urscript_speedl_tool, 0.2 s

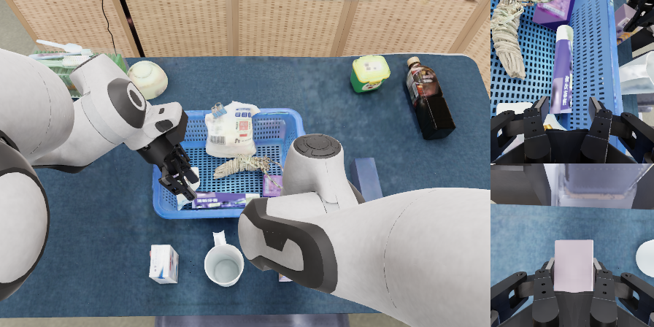R 101 772 146, -1 95 -32, -100 -2 -3, 40. L -123 754 305, 49 78 -39, 3 -46 -89, 50. Camera 846, 0 90 43, 100 0 0

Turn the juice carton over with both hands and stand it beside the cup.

speedl(in_tool([0.000, 0.000, -0.002, 0.00, 0.00, 0.00]), a=5) # right
rq_move(255) # right
speedl(in_tool([-0.002, 0.000, -0.002, 0.01, 0.00, 0.02]), a=5) # left
rq_move(104) # left
